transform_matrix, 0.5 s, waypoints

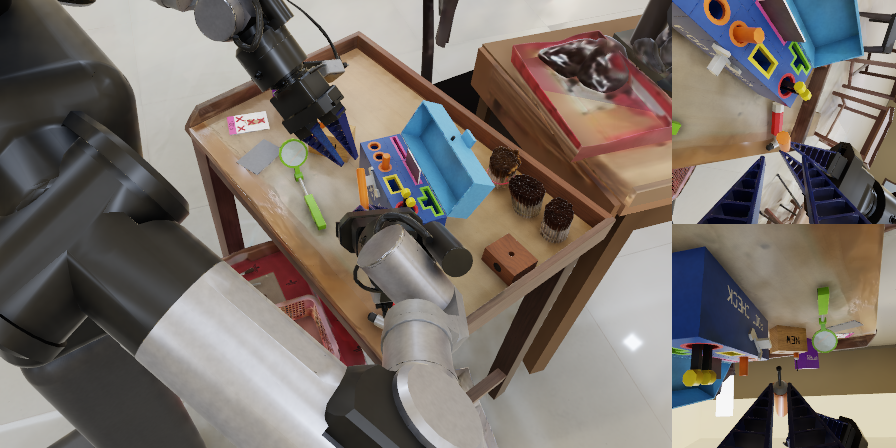R 386 -100 130, 40 69 -60, -86 51 3, 13. L 408 -25 177, 24 -69 -68, 31 -61 73, 34. Camera -23 -537 853, 39 48 -79, 78 -63 0
right matrix: -0.326 -0.858 0.396 0.386 -0.506 0.513 0.693 -0.100 -0.798 0.026 -0.602 0.130; gripper: 0.013
left matrix: 0.919 0.314 0.238 0.408 0.387 -0.608 -0.693 -0.025 -0.073 0.729 -0.681 0.177; gripper: 0.034

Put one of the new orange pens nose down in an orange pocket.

right matrix: -0.401 -0.826 0.397 0.384 -0.448 0.555 0.701 -0.100 -0.799 0.104 -0.592 0.132; gripper: 0.000
left matrix: 0.917 0.321 0.239 0.408 0.392 -0.604 -0.694 -0.025 -0.078 0.729 -0.680 0.177
